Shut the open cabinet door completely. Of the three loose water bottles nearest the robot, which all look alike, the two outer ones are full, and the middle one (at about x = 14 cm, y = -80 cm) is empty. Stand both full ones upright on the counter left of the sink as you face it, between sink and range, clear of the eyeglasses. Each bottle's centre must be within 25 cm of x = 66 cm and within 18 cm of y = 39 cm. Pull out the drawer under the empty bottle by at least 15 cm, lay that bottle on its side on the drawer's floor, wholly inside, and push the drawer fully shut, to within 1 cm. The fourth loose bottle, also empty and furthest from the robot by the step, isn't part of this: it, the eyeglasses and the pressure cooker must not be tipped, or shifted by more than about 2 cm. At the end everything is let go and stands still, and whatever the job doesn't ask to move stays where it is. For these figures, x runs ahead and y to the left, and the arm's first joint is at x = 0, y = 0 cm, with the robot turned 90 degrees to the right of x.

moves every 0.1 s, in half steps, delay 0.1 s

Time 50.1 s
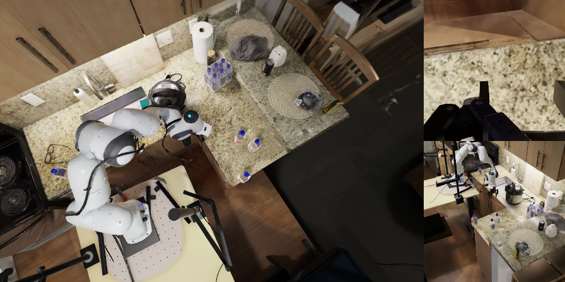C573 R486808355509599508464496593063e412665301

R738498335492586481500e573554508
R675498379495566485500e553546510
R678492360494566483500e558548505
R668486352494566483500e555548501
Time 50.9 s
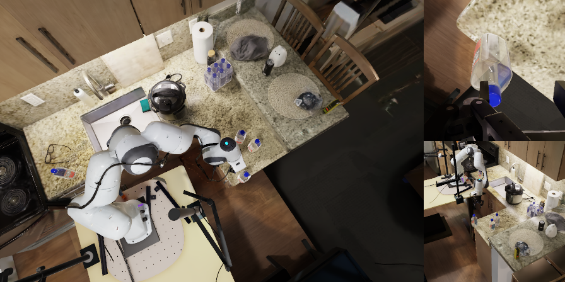C573 R541803307525596491533500595063e430674298

R544498467496520493500e514526507
R522504498497510495500
R512504508497506496500
R509504506
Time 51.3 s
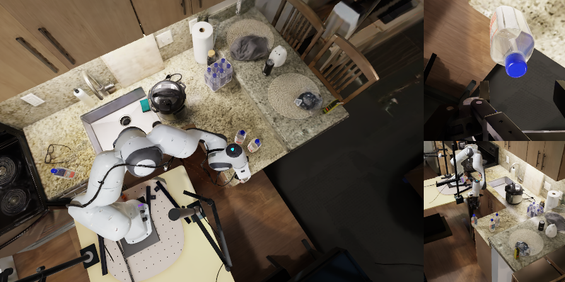C573 R547802299527596488542500591063e433676297

R509502504
R509502502
R509502502
R506500499
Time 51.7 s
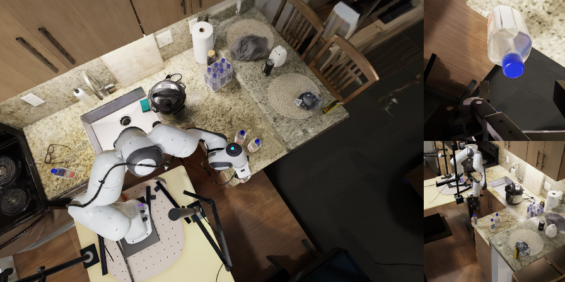C573 R548802300527595488543499590063e433677298

R505500497
R504498497
hold
hold
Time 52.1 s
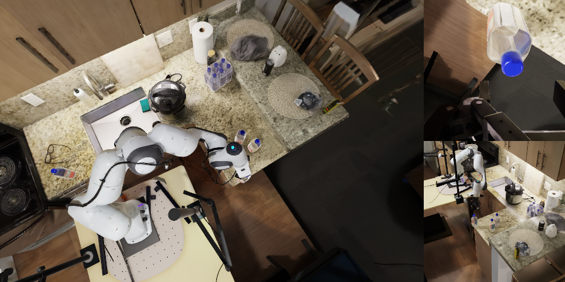C573 R549802300528595486544500590063e433678299

hold
hold
hold
hold
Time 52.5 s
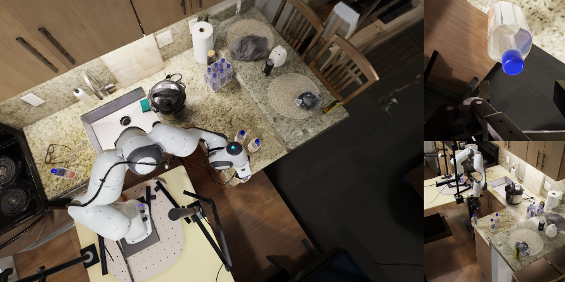C573 R549802300528595486543501590063e433679299

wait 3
R504526499
R509554496
R519582494
R529602492
R536594495
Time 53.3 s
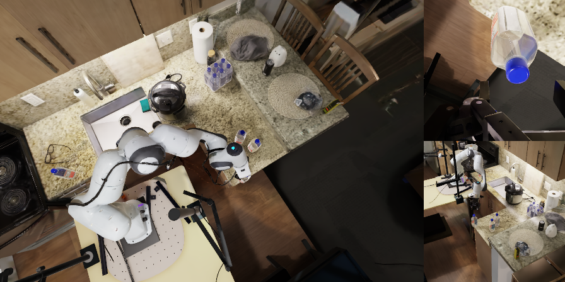C573 R548807299526595485543503590063e435681299

R540588496505500495500
R541578500505500493500
R534556505507500493500
R528534509507500493500
